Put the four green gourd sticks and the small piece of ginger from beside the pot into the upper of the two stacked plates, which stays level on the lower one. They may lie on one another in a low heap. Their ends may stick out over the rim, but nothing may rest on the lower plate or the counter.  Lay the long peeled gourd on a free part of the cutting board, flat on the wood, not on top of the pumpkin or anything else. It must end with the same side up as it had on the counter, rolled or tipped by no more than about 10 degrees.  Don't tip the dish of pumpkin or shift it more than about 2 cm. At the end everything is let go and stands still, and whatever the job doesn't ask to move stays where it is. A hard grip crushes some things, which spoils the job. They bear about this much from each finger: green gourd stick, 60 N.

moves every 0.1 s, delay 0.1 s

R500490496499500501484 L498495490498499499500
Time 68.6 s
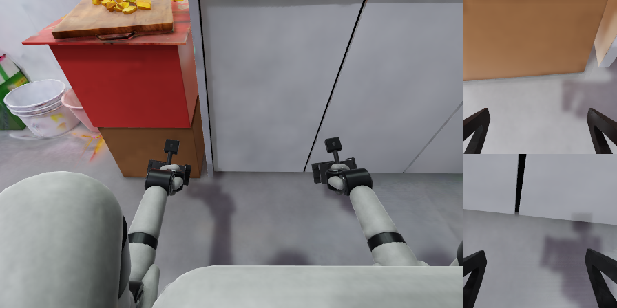C546 R587656386514565575598478501089e576603267 L447658384488567573598520498089e456604266

R499478494499500502484 L496491481497499498500
R499466492500500503491 L492488474496498498500
R501463490499500504500 L492490471495498498500
R501470491499500503500 L496493477496498498500
R500472490499500503500 L495492478497498498500e503506483
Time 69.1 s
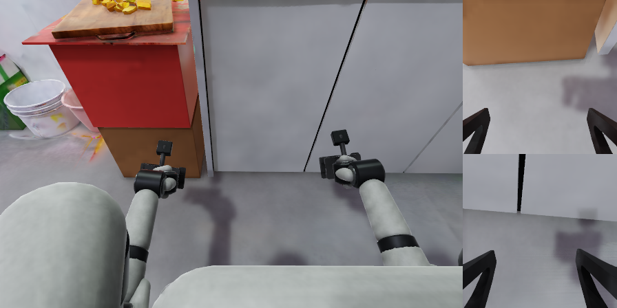C546 R587643381512568572598482501072e578604264 L444652374488572568599517500089e454606259

R499469488498500504500 L494489474496498497500e503506482
R500469491499500503500 L496491477496498498500
R499468492500500503500 L498491478496499497500
R498466489499500504500 L496489475496499497500
R499468491499499503500 L494490478497498498500
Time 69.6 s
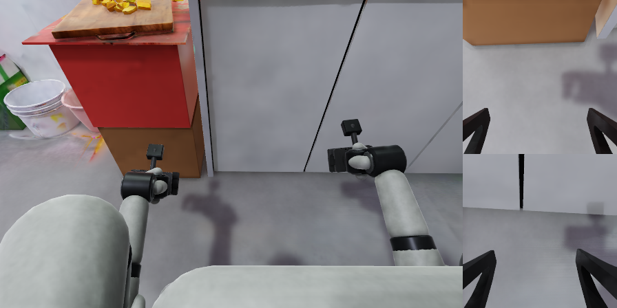C546 R587629374510571569599487500072e580604262 L440647362488577563599513503089e454608251

R499468492499499503500 L497492478496499498500
R498465490499500504500 L497491475496499497500
R499465494501500503500 L495489479497499498500
R497465494501499503500 L497491478496498497500
R496464491499499504500 L497490475496498497500
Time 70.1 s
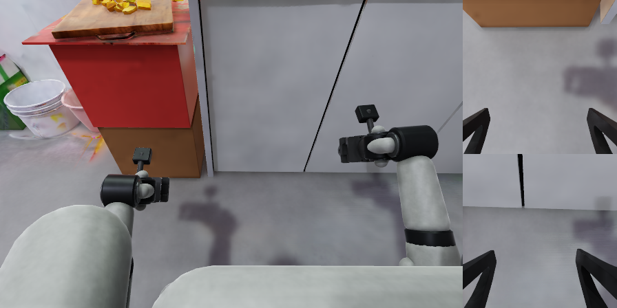C546 R588617368507575566600491499072e582602264 L438642350489581557599510505089e453608245

R497465494500499504500 L497490478497499497500
R497463496501499503500 L498491477496499497500
R501463492500501501500 L495489475496498497500
R505466492499501501500 L496489479497499498500
R503464494501499501500 L498489477496499497500e494469481
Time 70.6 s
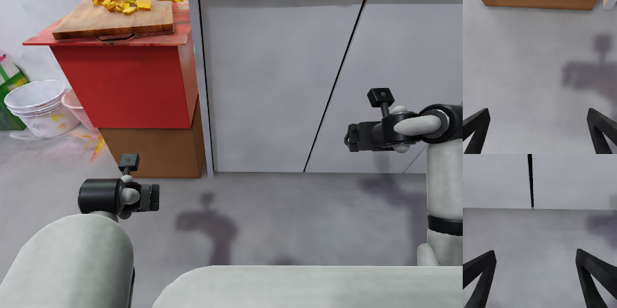C546 R582604361502574567600497501072e581600262 L430641335490585552599506508089e448608235

R500474496498501501500 L500488486498500498500e493466486
R501471495500500501500 L493486483497498500500
R499476496498501500500 L496491487497499500500
R498477496 L497492487497499499500
R498469496498501501500 L496488483497499499500
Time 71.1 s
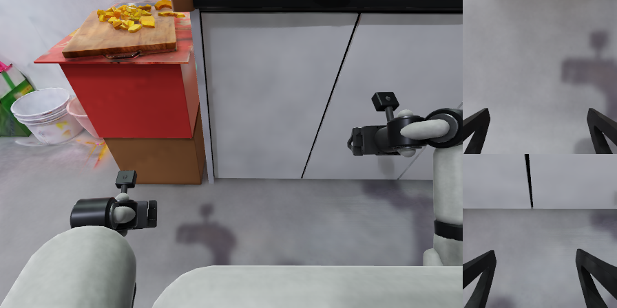C546 R587603361502576565600498500072e586596262 L433645330492587549599504510089e451603229

R499462495502498502500 L495485474495498498500
R499469496499501501500 L496488482497498498500
R498474497 L499490489498499498500e495465490
R497470497500499501500 L499487484497499498500e494464488
R498474498499500501500 L497490484496499500500
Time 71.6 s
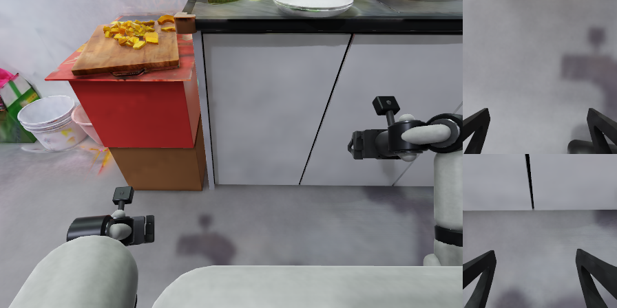C546 R587606359501576565600499499072e585599261 L432655323495589545599500510089e450605225

R499469498 L494488481496499500500
R499469498 L495488482497499500500
R499463498 L495486476496498499500
R501459499502499500500 L496485473495498498500
R500468499499501500500 L496488481496499499500
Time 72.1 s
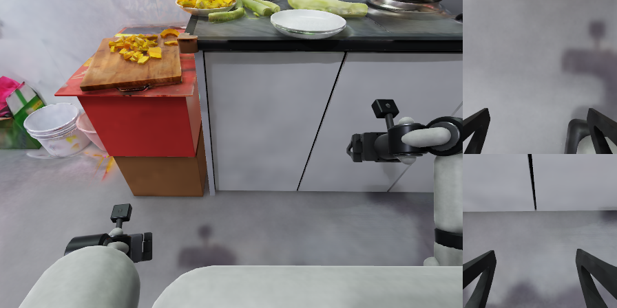C546 R586607358499576565600501500072e584600260 L428664312493592539599501514089e449604219

R500474499 L499491487497500499500
R499468499 L499488482497499498500
R498460499502498500500 L497484474495498498500
R498470499499500500500 L498489480496499499500
R500475499 L498491488498499499500
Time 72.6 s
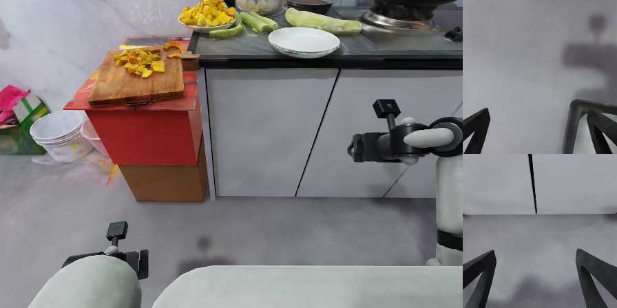C546 R590602361499576565600500501072e589595263 L430667305494594534599501517089e455597216

R499469499 L499488482497499498500
R498460499502499500500 L497484473495499498500
R499469499500500500500 L498489481496499499500
R500475499 L497491487
R500469499 L499487483497499499500
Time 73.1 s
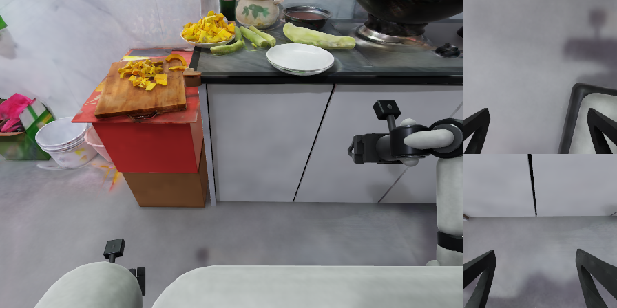C546 R584609357500577564600500500072e582602259 L423683295495595530598499518089e448602210

R498461500502498500500 L497483475495499499500
R498470500500500500500 L498489480495499499500
R500475500 L498491485497499499500
R500469499 L498487484497500499500
R498462499502498500500 L497483477496499499500
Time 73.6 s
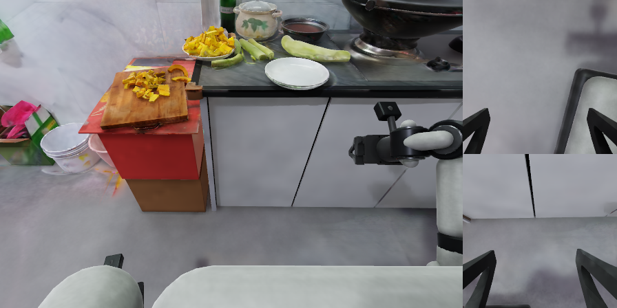C546 R588608357499577564600500501072e587599258 L426687285496597524598499520089e453599207

R499470499500500500500 L498489479496499499500
R501474499 L499491485497499499500
R500469499 L498487483497500499500
R498461499502498500500 L497483478496499499500
R498470499500500500500 L498488482497499500500
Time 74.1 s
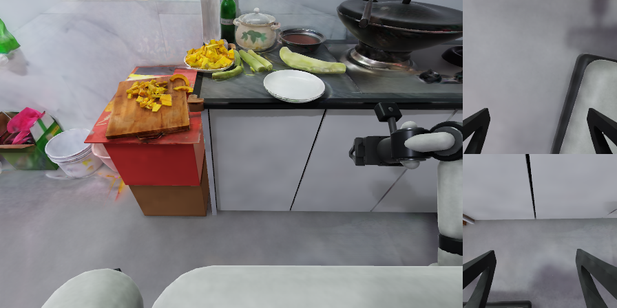C546 R590608357499577564600501500072e589601259 L427695279497598518598499520089e453599209

R501474500 L499491485497499500500
R499469499 L500488483496500499500
R498461499502498500500 L497483479496499498500
R498471499499500500500 L498487484497499499500
R501474500 L500490487
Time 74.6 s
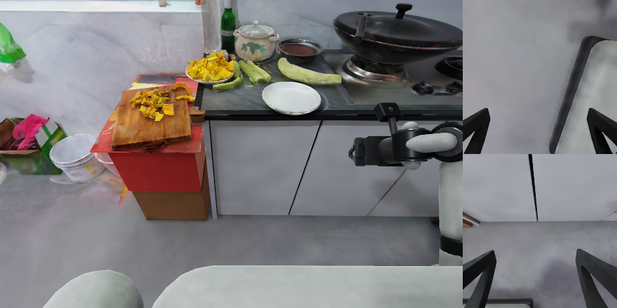C546 R587607356500577564600500500072e586599258 L422702267497599512597500523089e451598207

R499469499 L500487483497499499500
R498460499 L497482479496499498500
R499463499 L497484479496499499500
R501465499 L497486481496499500500
R500468499 L500487483496499499500
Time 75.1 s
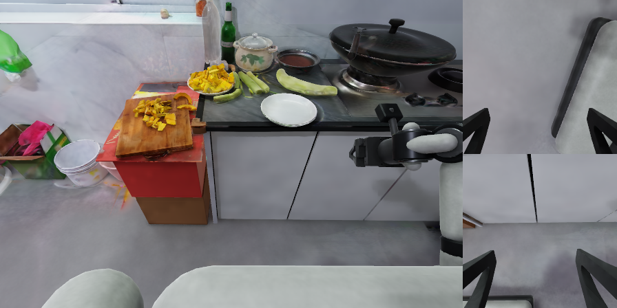C545 R588605356500577564600501498072e585598258 L419708261498600506597500522089e448596211

R500471499 L499487488
R499474499 L499488491499500499500
R499479499 L501490492
R498486500 L502493497499500499500
R499489500 L502496497
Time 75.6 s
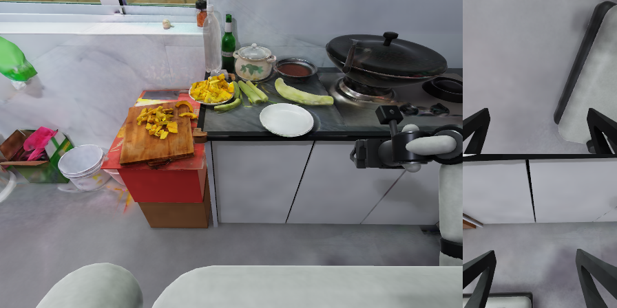C546 R588607354501577563600500499072e586599256 L419715251499600503597501525089e450598210

R498489500 L502496495498499499500
R498489500 L502496495
R499488500 L502495494
R499488500 L502496495499500499500
R499490500 L502497495
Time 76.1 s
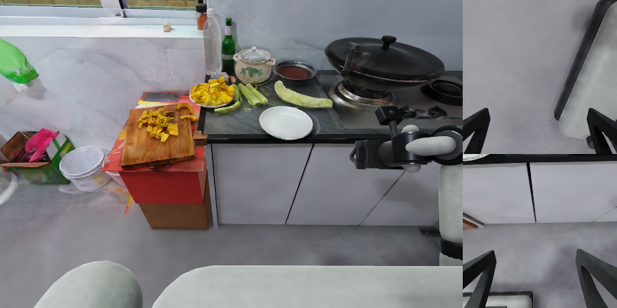C545 R587610354501577563600500499072e584602256 L417719250499600501597501525089e448601212

R498493500 L503499499
R499495501 L503500500
R499495501 L503499501e503501498
R499496501 L503500503e503503496
R498497501 L504500502e502503496
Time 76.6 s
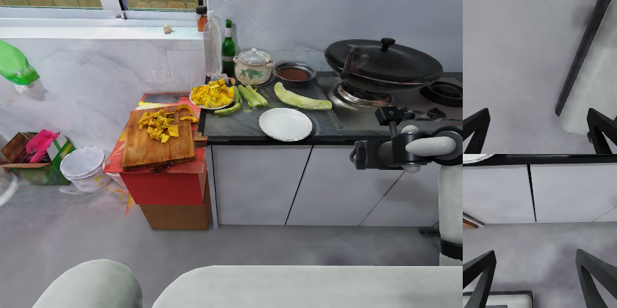C545 R589607360500578563600500499072e587598262 L421718253500600500597500525089e451598218

R499498501 Le499502496
R499498501 Le499502496
R499498500 Le499502496
Le499502496
Le499502496
Le499502496
Le499502496
B504502500
B509505500
B513507500
B516509500
B517509500
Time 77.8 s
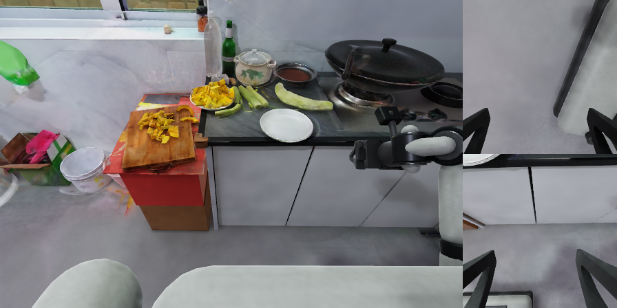C546 R587609356501577563600500498072e584601258 L418720252500600500597500524089e448601215

B517510500
B517510500
B517510500
B517510500
B516509500
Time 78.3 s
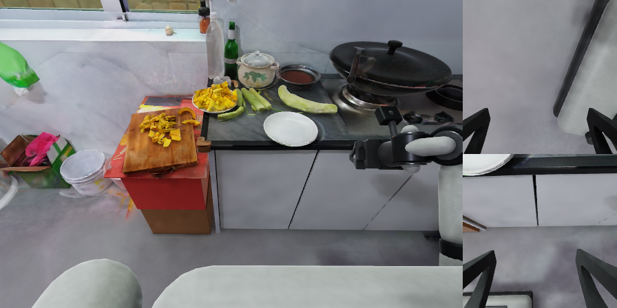C546 R589612356500577563600500500072e587604258 L422723250500600500597500526089e452604214

B516509500
B516509499
B517510500
B517510500
B517510500
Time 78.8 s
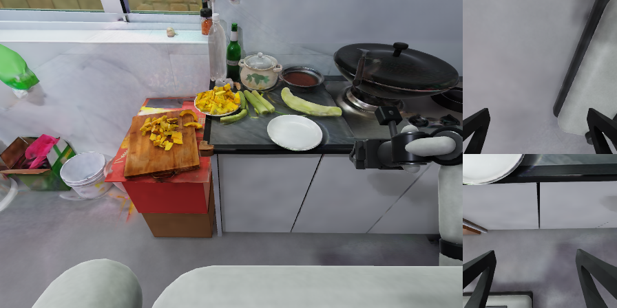C546 R587612360501577563600500499072e584603262 L418723255500600500597500525089e449603219

B517510500
B517510500
B517510500
B517509500
B517509499
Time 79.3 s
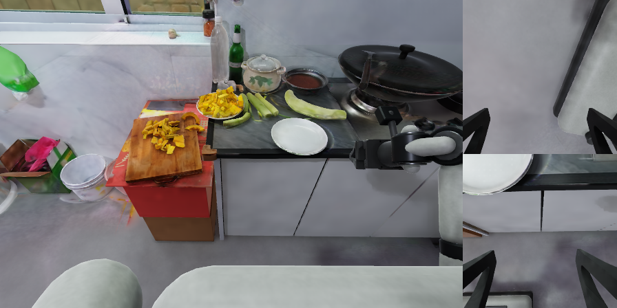C546 R589615354501577563600500498072e586606256 L420726251500600500597500524089e451607214

B516509500
B516510500
B516510500
B517510500
B517510500
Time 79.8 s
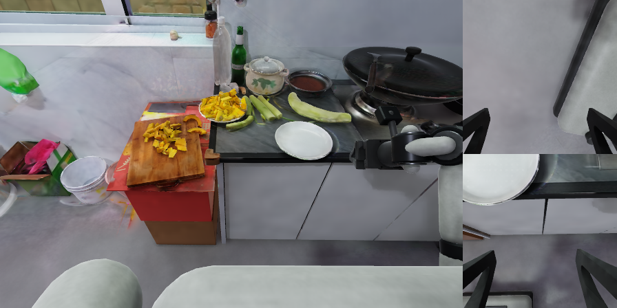C545 R588612355501577563600500499072e586603257 L420723250500600500597500525089e451603214

B517510500
B517510500
B517509500
B517509500
B517509499
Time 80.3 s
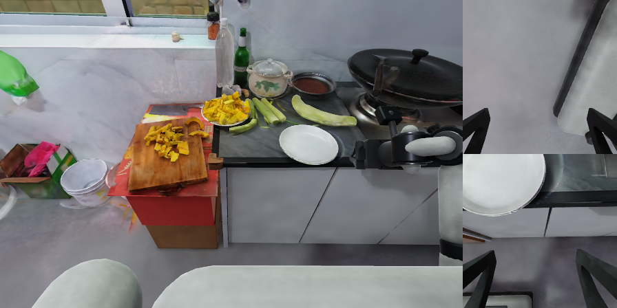C546 R587610359501577563600500499072e584601261 L418721254500600500597500525089e449601218

B517510500
B516510500
B516510500
B516510500
B517509499
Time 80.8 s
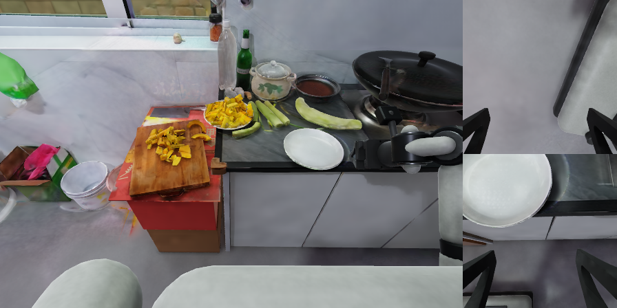C545 R589609353501577563600500498072e586600255 L420720249500600500597500524089e450601213

B517509499
B517509500
B517510500
B517510500
B517510499
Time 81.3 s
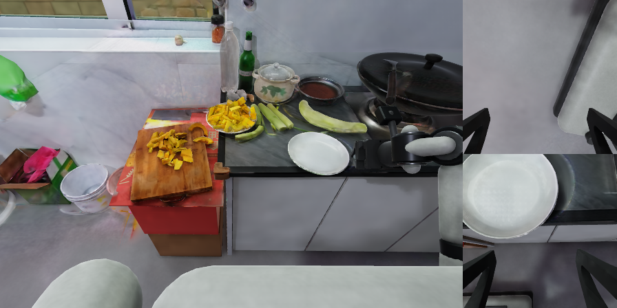C546 R588611353501577563600500498072e585603255 L419722249500600500597500524089e449603213

B517510500
B517510500
B517510500
B516510500
B516509499
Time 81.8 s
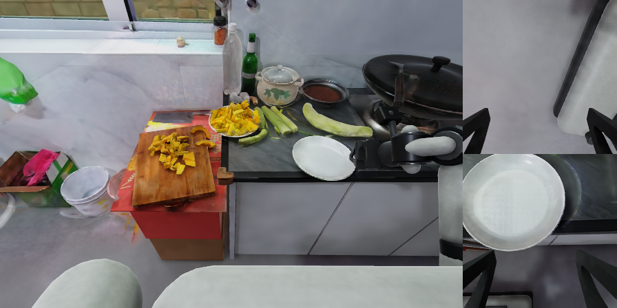C545 R589610358501577563600500499072e587601260 L421721252500600500597500525089e452602216

B516509499
B517509500
B517510500
B517510500
B517510500
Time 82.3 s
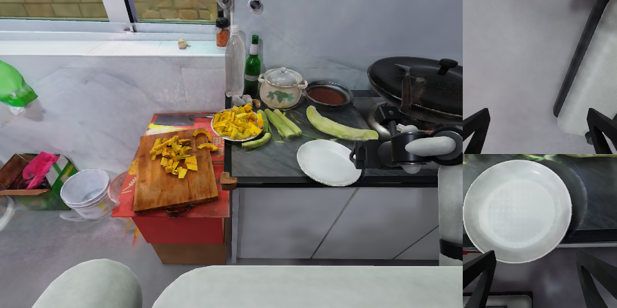C546 R584611357501577563600500499072e582602258 L416722251500600500597500525089e447602215

B517510499
B517509500
B517509500
B517509499
B516510500
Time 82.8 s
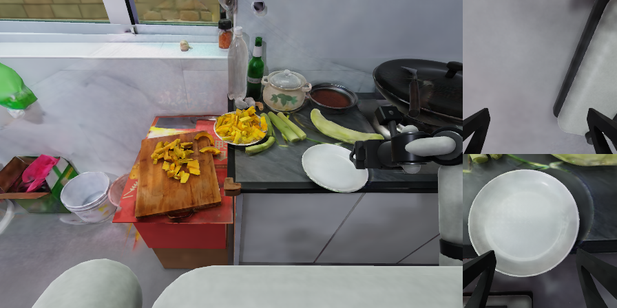C545 R592614359501577563600500499072e589605260 L423725253500600500597500525089e454605217

B516510500
B516510499
B517510500
B517510500
B517510500
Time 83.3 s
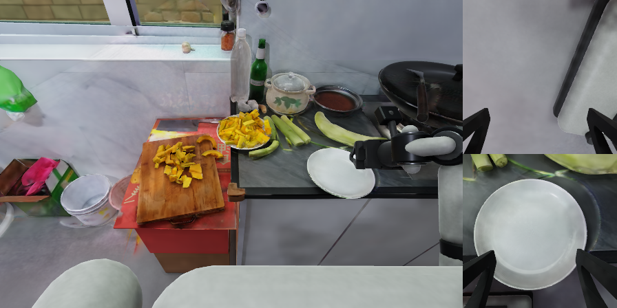C546 R587610355500577563600500500072e586601257 L420721249500600500597500525089e451602213

B517510499
B517509499
B517509500
B517509500
B517510500
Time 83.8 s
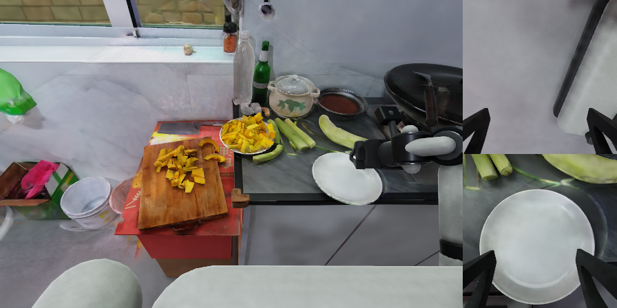C546 R586609355500577563600500499072e584601256 L418720248500600500597500525089e449601212

B517510500
B516510499
B516510499
B516510500
B517509500
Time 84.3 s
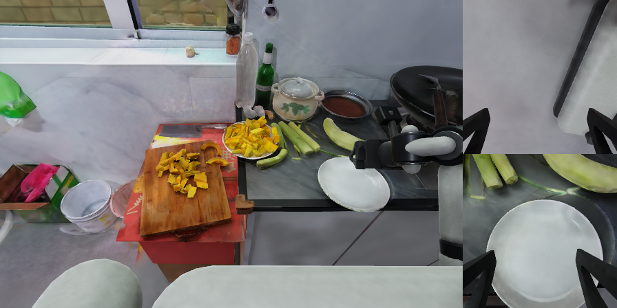C546 R588612354501577563600500499072e586604256 L420723248500600500597500525089e451604212

B517509499
B517509500
B517510500
B517510500
B517510499
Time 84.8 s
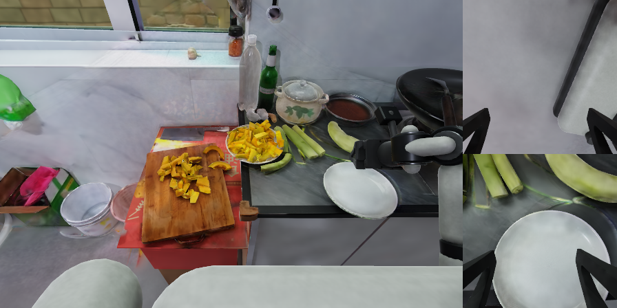C546 R590611355501577563600500498072e588602257 L422722251500600500597500524089e452603215

B517510499
B517510500
B516510500
B516509500
B516509500
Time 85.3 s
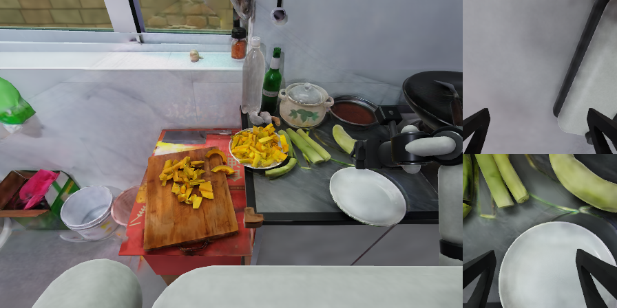C546 R589613354500577563600500500072e588605256 L422724246500600500597500526089e453605211

B517509499
B517510499
B517510500
B517510500
B517510499
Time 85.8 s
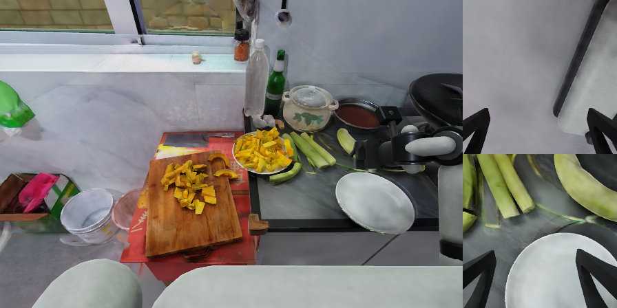C546 R590608359500577563600500500072e589600261 L423719252500600500597500526089e454600217

B517510500
B517510500
B517509500
B517509500
B516509499
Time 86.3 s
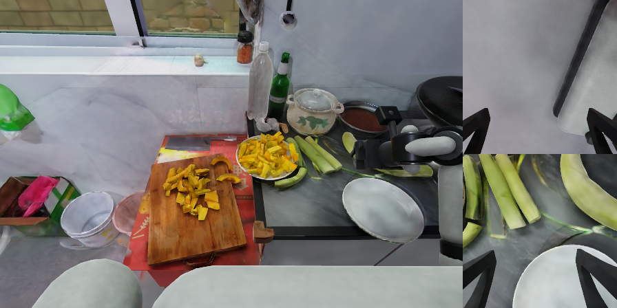C546 R588607352500577563600500500072e587598254 L421718246500600500597500526089e452599210

B516510499
B516510500
B517510500
B517510500
B517510500
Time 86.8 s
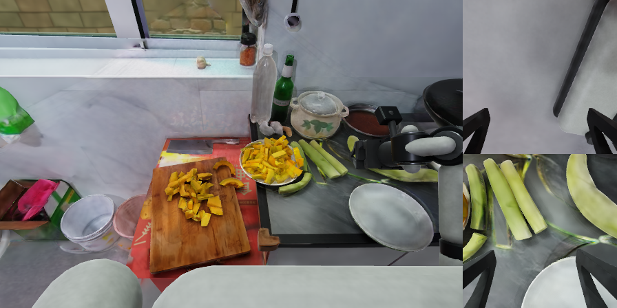C546 R589613356501577563600500499072e587604257 L421724250500600500597500525089e452605214

B517509499
B517509500
B517509500
B517510499
B512508500
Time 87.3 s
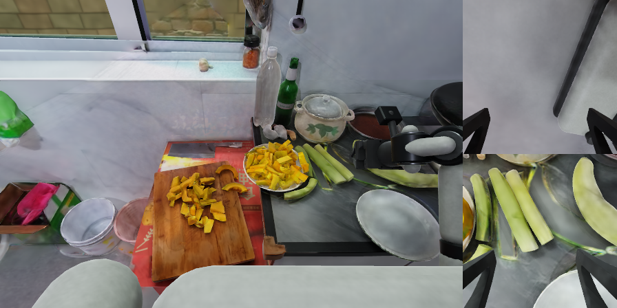C546 R591611358501577563600500499072e589602260 L423722253500600500597500525089e454603216

B508505500
hold
hold
hold
hold
R495502509499500500466 L500509500
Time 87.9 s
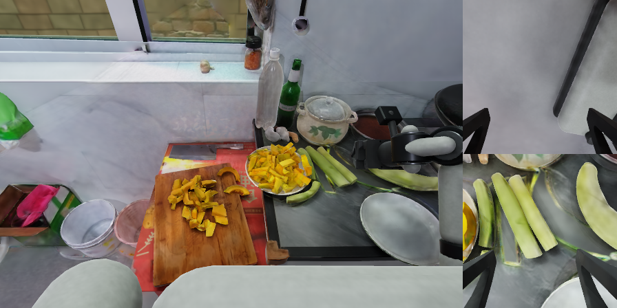C545 R590610355501577563600500499072e587602258 L421721249500600500597500525089e452603215

R489504517499499500466 L500518500
R484505526498499500479 L501523502
R484507529497500500500 L503524505
R483505529 L501521506
R484504529498499500500 L502520507
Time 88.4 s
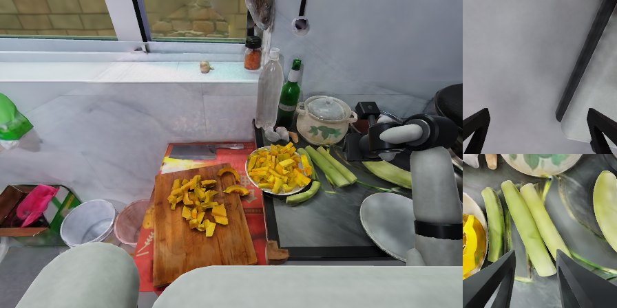C545 R580612368500580561600500501036e581599270 L418731251499600499597501525089e450605229

R483506530 L502521506
R481506532497499500500e480498533 L503522506
R489502520e482502523 L504512511
R484504521 L501516508
R482512524497499500500 L501521502
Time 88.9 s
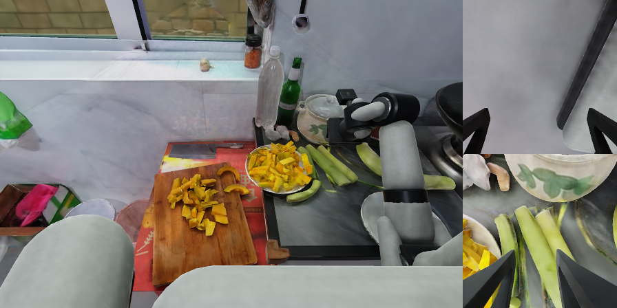C546 R577614373501581558600499501036e577597275 L421739243499600499597501524089e453610234

R478514530496499500500 L501526502
R487506520 L502519503
R487507519499499500500 L502519500
R485512524497499500500 L501521499
R481511529497499500500 L500525500
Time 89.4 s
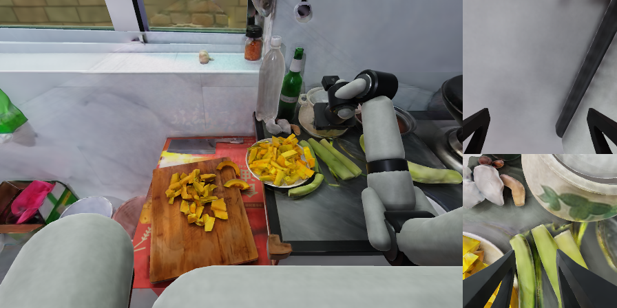C545 R563608391499585553600500503036e567585292 L417736250500600500597500526089e449606241

R486505521 L500519500
R490508517500500499500e486499513 L500514500
R492512515498500499500e486497511 L500510502
R487512514 L500509504
R489506513 L500508501
